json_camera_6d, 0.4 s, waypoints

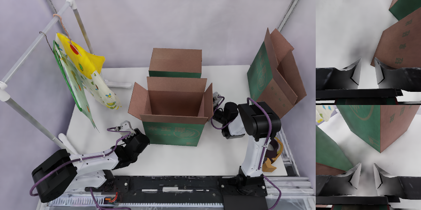R 225 28 1053, -69 -45 57, 72 -46 51, 39. L -88 170 975, 3 -39 92, 85 -47 -23, 39. Camera 953, -5 -53 -85
{"right": {"position": [0.225, 0.028, 1.053], "rotation": [-0.032, -0.763, -0.646, 0.723, -0.464, 0.512], "gripper": 0.039}, "left": {"position": [-0.088, 0.170, 0.975], "rotation": [-0.526, -0.787, -0.322, 0.850, -0.474, -0.228], "gripper": 0.039}}

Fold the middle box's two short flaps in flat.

{"right": {"position": [0.247, 0.035, 1.020], "rotation": [-0.140, -0.836, -0.531, 0.653, -0.481, 0.585], "gripper": 0.021}, "left": {"position": [-0.116, 0.163, 0.941], "rotation": [-0.335, -0.915, -0.225, 0.930, -0.282, -0.236], "gripper": 0.020}}
